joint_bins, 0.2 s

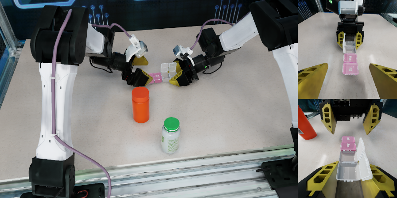R joints 14 135 83 -11 -62 -61, 421 -43 11, -3 91 -41, 100 3 0, 41. L joints -15 129 83 -14 59 54, 425 44 47, 2 -89 -46, -100 -4 2, 93. Camera -294 136 620, 71 -9 -70, -14 -99 -1

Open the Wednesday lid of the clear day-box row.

128 128 128 128 128 128 87 128 128 128 128 128 129 254
